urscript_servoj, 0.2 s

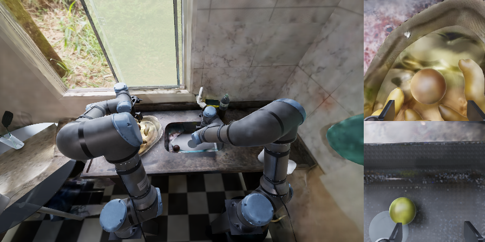R joints -61 -116 -117 -28 85 28, 570 -174 105, 18 0 -98, 0 -100 0, 79. L joints -73 -109 -99 -62 90 31, 597 350 236, 0 0 -100, -26 -97 0, 88. Camera -100 15 1060, 64 -2 -77, -3 -100 -1
servoj([-1.0658, -2.0258, -2.0409, -0.4816, 1.4873, 0.4951]) # right
rq_move(26) # right
servoj([-1.2808, -1.9005, -1.7298, -1.0863, 1.5752, 0.5450]) # left
rq_move(0) # left

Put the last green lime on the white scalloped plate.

servoj([-0.9799, -2.1469, -1.9899, -0.4345, 1.4730, 0.5801]) # right
rq_move(27) # right
